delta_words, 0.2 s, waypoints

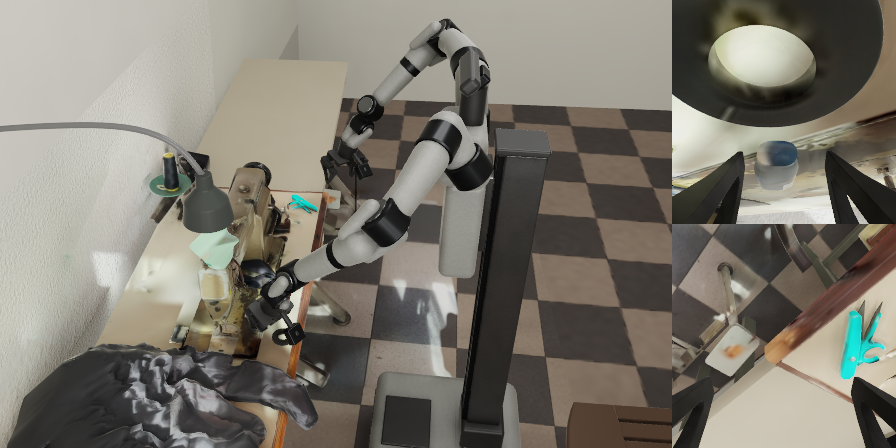R 12 1138 1919, -22 97 14, -79 -9 -60, 89. L -188 1224 1355, -37 87 33, -67 0 -75, 51. Camera 1237, 0 56 83, 100 0 0

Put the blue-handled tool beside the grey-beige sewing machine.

R left 1 down 1 tipaway 0 L left 3 away 6 tipaway 1 close 42
